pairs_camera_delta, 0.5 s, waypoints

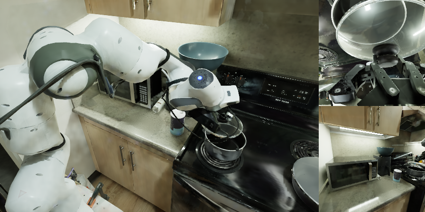R 287 41 812, 49 36 80, -63 -49 61, 40. Camera 771, 0 -82 -58

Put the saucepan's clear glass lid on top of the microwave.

position x=+11 y=-16 z=-9 rotation rx=-1.0 ry=+1.2 rz=-2.6 grip=-40
